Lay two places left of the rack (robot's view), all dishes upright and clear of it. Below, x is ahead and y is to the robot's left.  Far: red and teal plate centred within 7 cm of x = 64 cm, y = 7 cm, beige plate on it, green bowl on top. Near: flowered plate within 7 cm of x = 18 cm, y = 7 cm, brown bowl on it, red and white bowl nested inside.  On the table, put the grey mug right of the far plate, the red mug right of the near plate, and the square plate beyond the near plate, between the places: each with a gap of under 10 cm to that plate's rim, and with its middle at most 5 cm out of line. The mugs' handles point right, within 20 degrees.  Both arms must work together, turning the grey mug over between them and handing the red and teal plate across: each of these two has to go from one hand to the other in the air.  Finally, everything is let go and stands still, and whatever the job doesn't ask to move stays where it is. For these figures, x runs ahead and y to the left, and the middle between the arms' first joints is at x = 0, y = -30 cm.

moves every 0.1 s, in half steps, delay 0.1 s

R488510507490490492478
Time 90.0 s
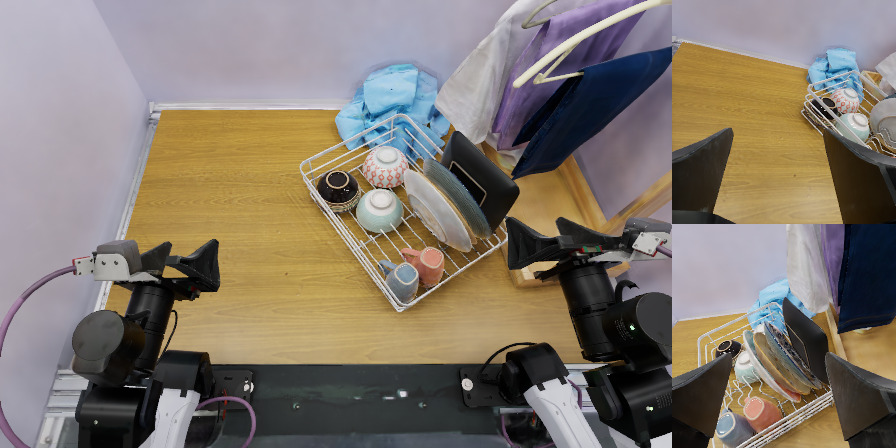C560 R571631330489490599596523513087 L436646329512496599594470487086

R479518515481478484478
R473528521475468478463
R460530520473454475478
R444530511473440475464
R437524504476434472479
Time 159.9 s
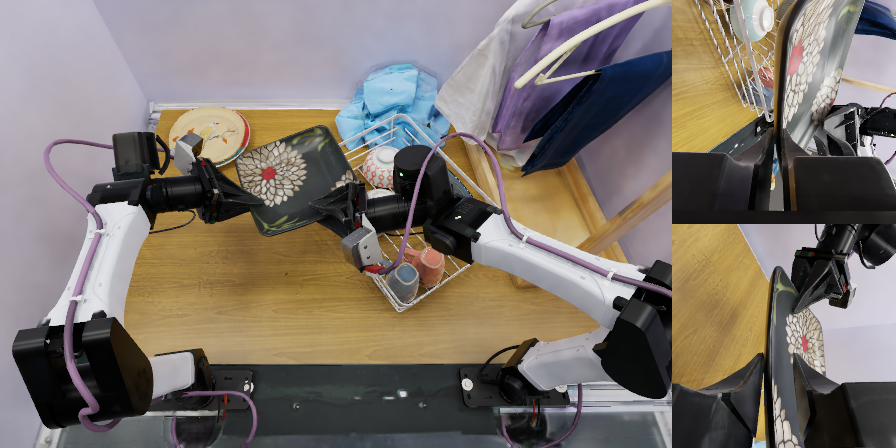C560 R484649339403524496476411539027 L462653352581541542537409517007

R504526495490500492500
R504524495490500492500
R527512483489502493500
R552500470489502493500
R573488458489502493500
R569492463490504495500
R573508485476514496500 L474512507499486503494
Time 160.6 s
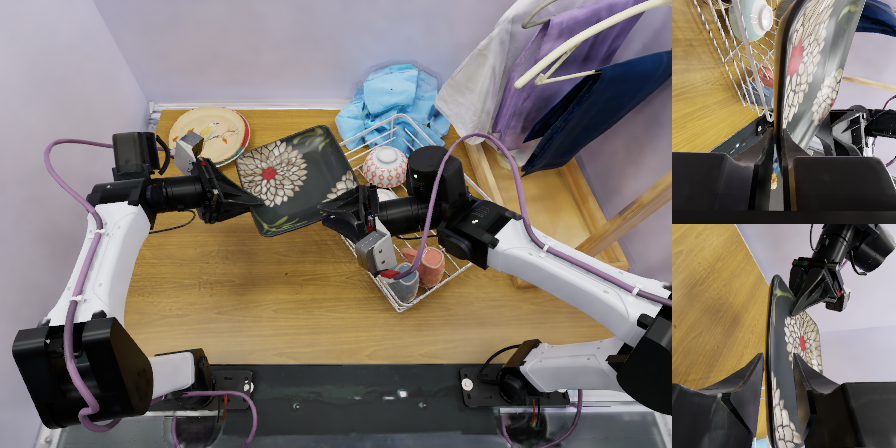C560 R489643334403522495478410538027 L462653351582540541537408515007

R579542506459522495500 L452524513497470502494
R585576523439530493500 L433536518494456501494
R584578530432534497500 L419534524494446501494
R581564528431534503500 L420528530496444500494
R578554527430534505500 L419524533497444499494
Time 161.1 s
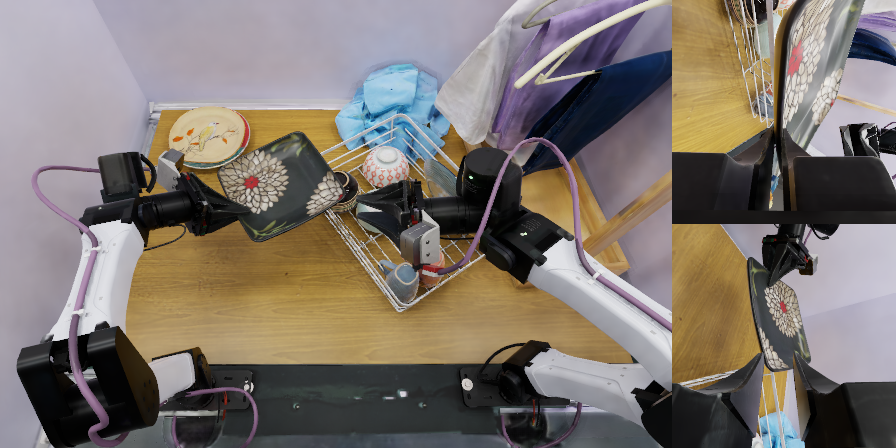C560 R504639336401515505490414550027 L453661352573543553536410525007

R576552528430534508500 L419524536500444500494
R576554528428534509500 L417524537500442500494
R576558528426534510500 L414522539501442502494
R576558528425534511500 L412520540501442502494
R576560528425534511500 L409520542502440503494
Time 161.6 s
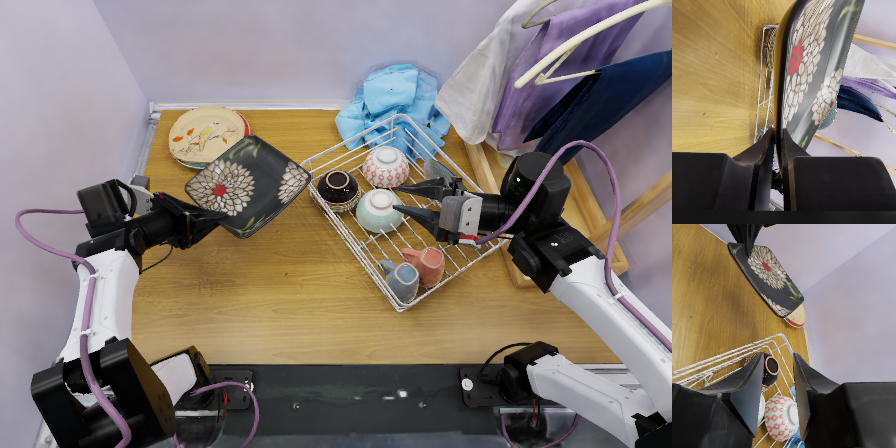C560 R519638341402508521510430571027 L440669354553547571526412539007

R575562527424534514500 L406520542504440502494
R576566528424534514500 L403524541505438504494
R578570527423534517500 L400526543506438506494
R554566519436526511500 L421510539509452506494
R550568516437524513500 L433520539511460507494
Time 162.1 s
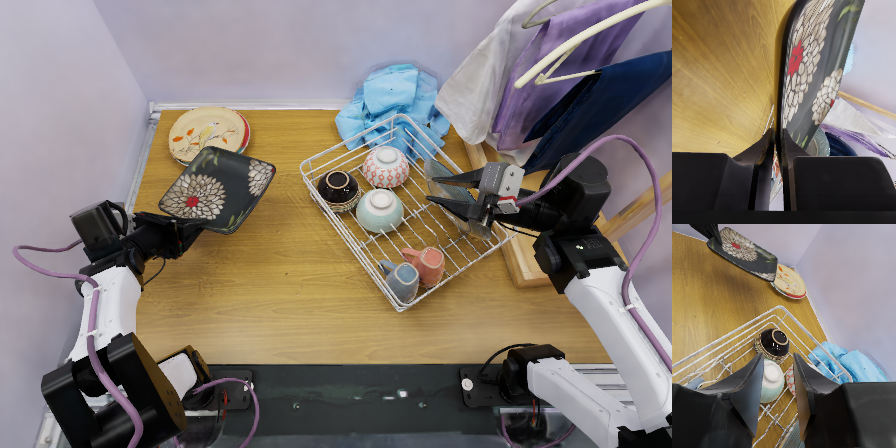C560 R534638346407505538531453582027 L427680357530552580513415551007

R549568515437524513500 L441534538514466508494
R550570516439524512500 L447538535513472506494
R559574520436528514500 L452552532511476507494
R561578519432528516500 L454550536514480508494
R553574517436524514500 L458528538519482512494
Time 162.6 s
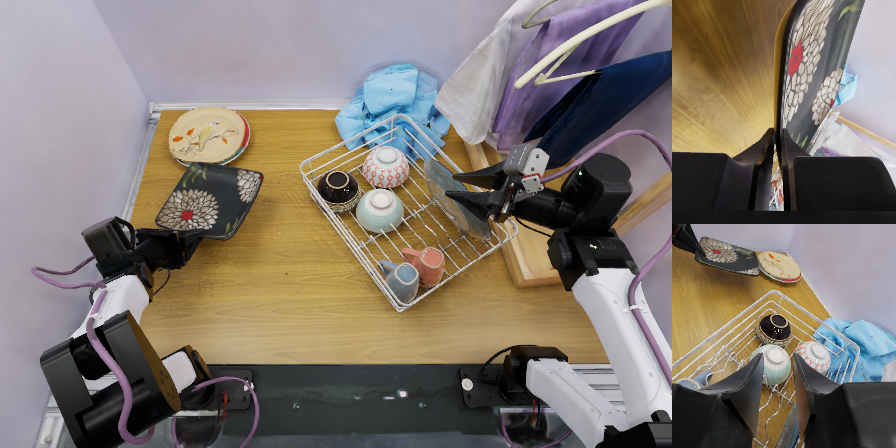C560 R542639349412506547543469585027 L423692357521555581506417555007

R551576518435524517500 L462528537519484512494
R544570515439522516500 L462518537522486512494
R546562514442524517500 L463516539522488512494
R540556511447520514500 L465512535521488511494
R534550510452518513500 L468494532520488509494
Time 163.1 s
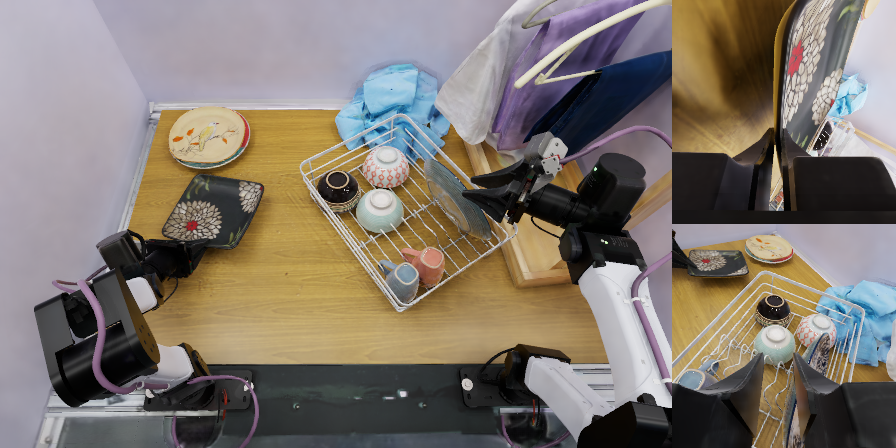C560 R551644353418510556555488583027 L422704358519555581506417555007

R531548509453518512500 L467478534521488511494
R530550507456518513500 L467470534520488509494
R528548507456516513500 L469472531517488508494
R528548507458516512500 L472476527513488506494
R526546508460514511500 L472478524513488506494
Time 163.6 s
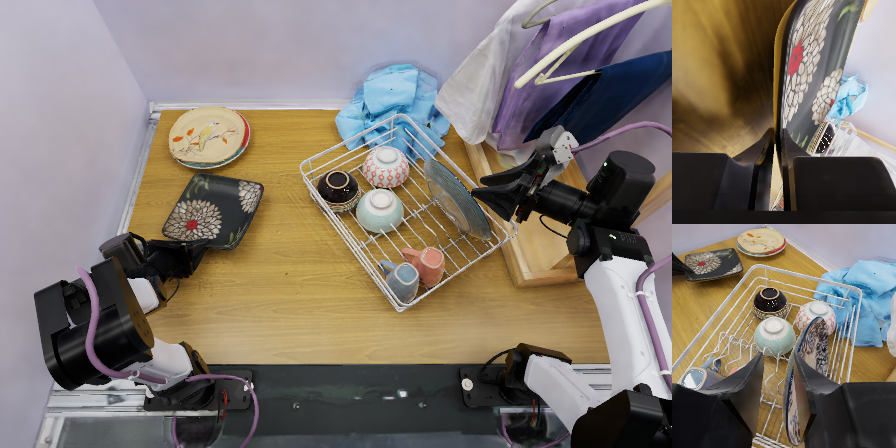C560 R556645354421513560560498580027 L421705359518553583507415552007

R525546506461514512500 L474480523510488505494
R522546505462514511500 L477482519510490505494
R517544501464512510500 L482486516509494506494
R512542500469510510500 L488488512508498505494
R509540499470508509500 L495492508
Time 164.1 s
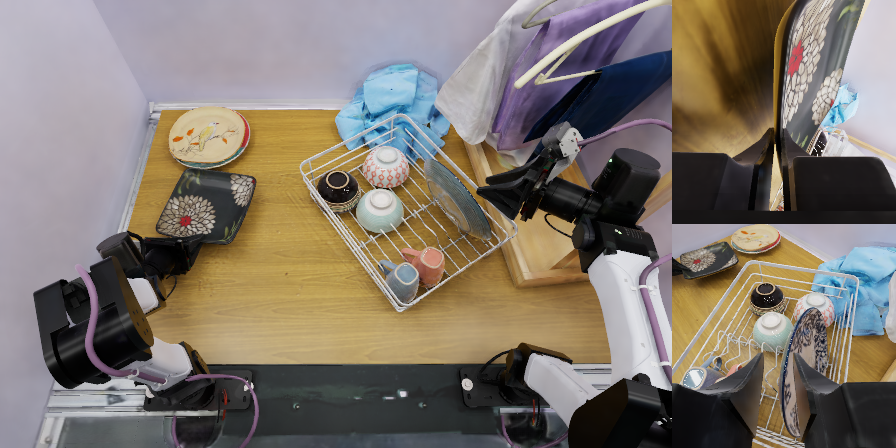C560 R559646355423515562563505577027 L418703361513550586506413550007

R509540499472508508500 L499494506
R509540499472508508500 L499496503
R509540499472508508500
R507538500474508507500
R506530499480506505500
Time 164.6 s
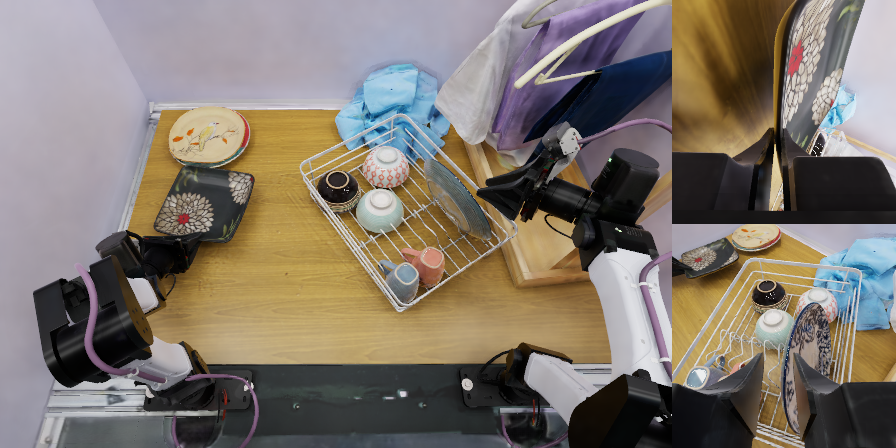C560 R559648355423517562564510576027 L418703362512548587506413548007

R504518500487504501500
R504510500493504500500
R503504501
hold
R499494503
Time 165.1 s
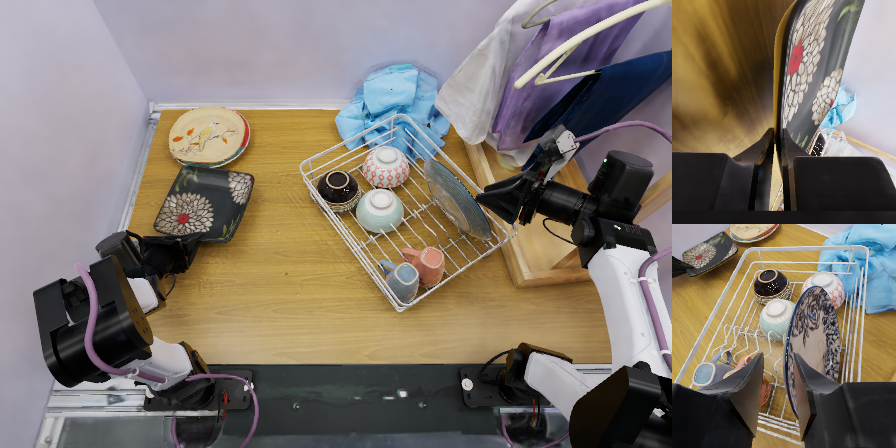C560 R560652355425521562566519573027 L418703362512548587506413548007

R499494503
R498494501506498499500
R498494501
R498494501
R498494501
R498494501
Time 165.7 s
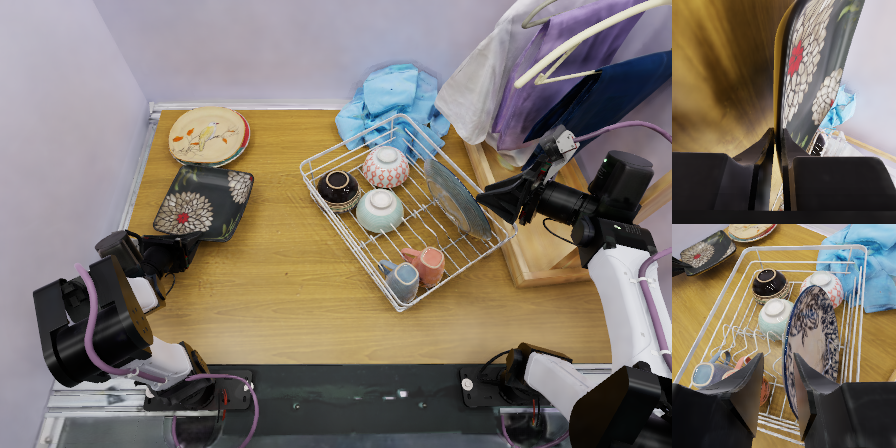C560 R560652355425521563566518573027 L417702362512548587507412548007

R497496499
R497496499
R498498497
R498500497
R498500497
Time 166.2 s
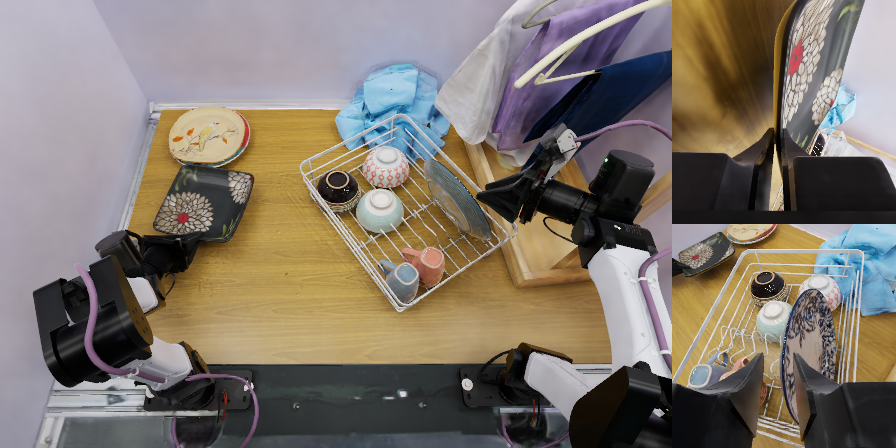C560 R560651356425520563566516573027 L418702362512548587507412548007

R498500497
hold
hold
hold
hold
R500514507498500501500 L498518497
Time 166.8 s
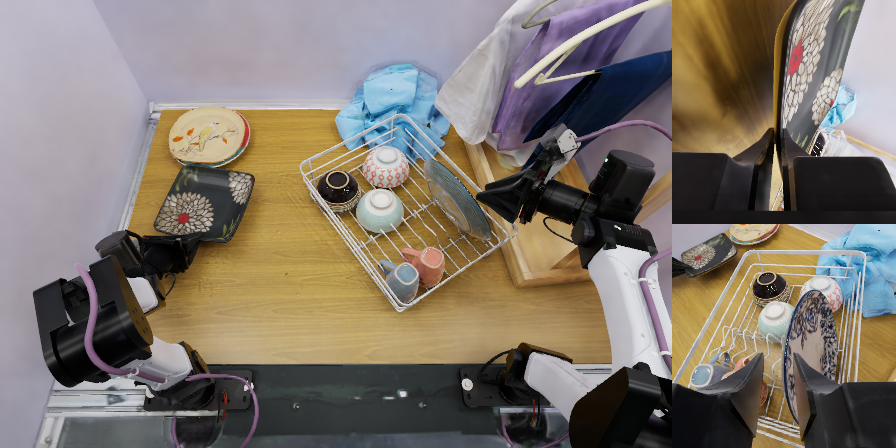C560 R560651355424520562565516574027 L418702362513548587507412548007

R501524513497502502500 L495536491
R496536517 L495542491
R489550516495502503500 L496536493
R483556515493502504500 L501520494506500506494
R479550515494502501500 L504516495505500504494
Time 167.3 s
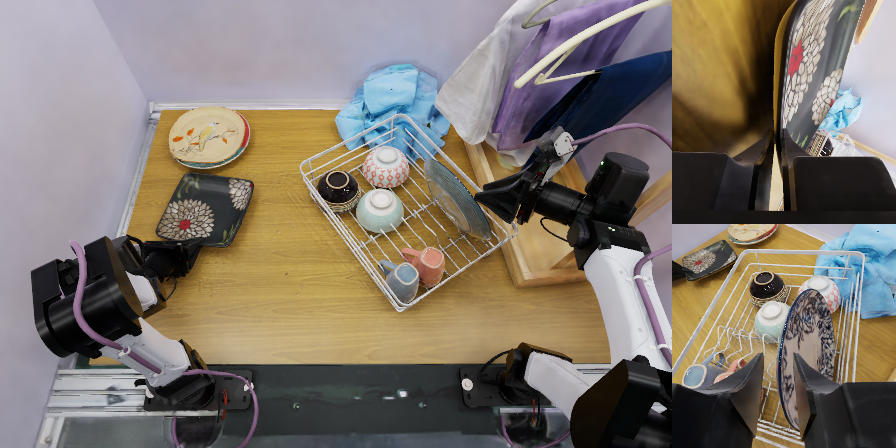C560 R559654357424519562565515575027 L416709362513550585505414550007

R483542518494506501500 L506516491
R490532518496506500500 L509516488
R493532516494508501500 L509514485
R495532515494508501500 L511512484
R491534512492508502500 L510512482
